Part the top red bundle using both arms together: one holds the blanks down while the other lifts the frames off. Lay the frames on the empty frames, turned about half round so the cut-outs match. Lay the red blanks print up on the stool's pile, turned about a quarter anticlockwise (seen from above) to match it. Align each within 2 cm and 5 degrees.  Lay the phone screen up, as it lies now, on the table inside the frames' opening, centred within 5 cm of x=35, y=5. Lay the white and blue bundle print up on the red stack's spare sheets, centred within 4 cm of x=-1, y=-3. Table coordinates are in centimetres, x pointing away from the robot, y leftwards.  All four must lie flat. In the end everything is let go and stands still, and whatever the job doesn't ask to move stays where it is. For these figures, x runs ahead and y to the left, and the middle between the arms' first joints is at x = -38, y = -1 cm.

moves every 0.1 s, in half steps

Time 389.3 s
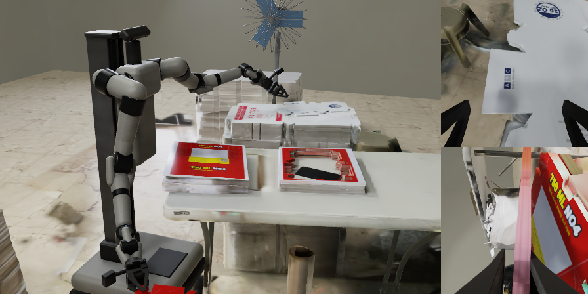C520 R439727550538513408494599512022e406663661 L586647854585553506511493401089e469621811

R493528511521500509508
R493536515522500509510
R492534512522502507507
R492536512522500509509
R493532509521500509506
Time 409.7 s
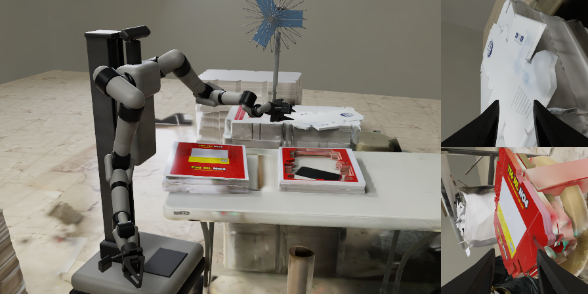C520 R433729565536537414484593534040e400669679 L582649758588535532479590462032e480629792

L510474481519502495500
L516464486518500491500e513494478
L513468484522500490500e512498474
L507498472517502500500
L506496483509502501500
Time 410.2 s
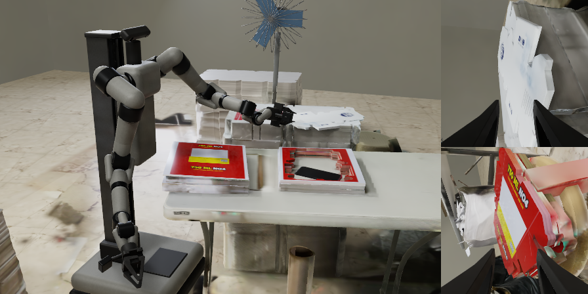C520 R433729565536537414484593534040e400669679 L583649755589525539482596480032e483627786

L511484490510500498500
L512480487514500497500
L510488481516502498500e507500478
L509488484516502496500e505504479
L507494489
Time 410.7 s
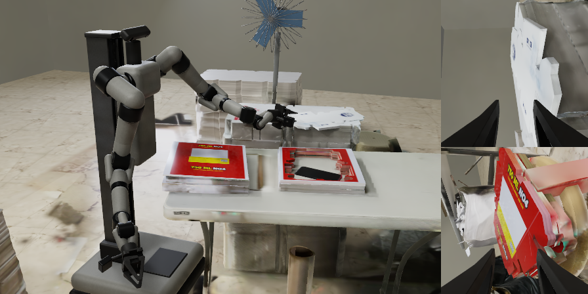C520 R433729565536537414484593534040e400669679 L584647753589516542485599494032e484627782

L506496493
L508484499
L508484499
L508484499
L508484499
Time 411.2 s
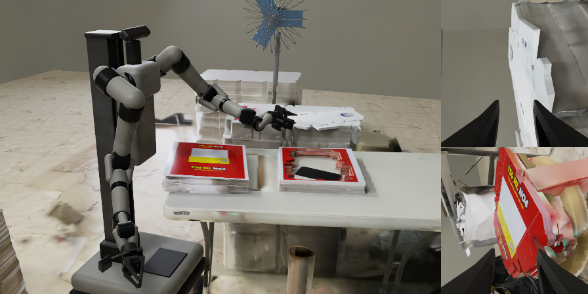C520 R433729565536537414484593534040e400669679 L584648752589516542484599495032e484627781

L506488498
L504492499
L504496499
hold
hold
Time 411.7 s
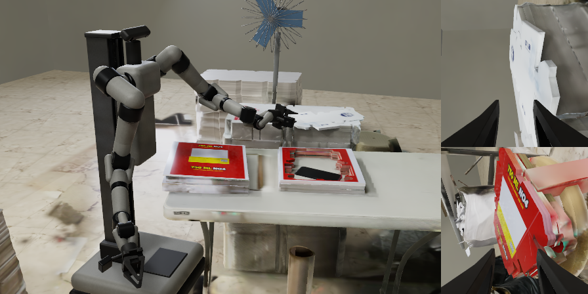C520 R433729565536537414484593534040e400669679 L584647752589517542484599494032e484628781

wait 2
L496520517502506493500
L488540532504514483500
L484564532508510486500
L485574516508502493500
L493534498504502492500e473550484
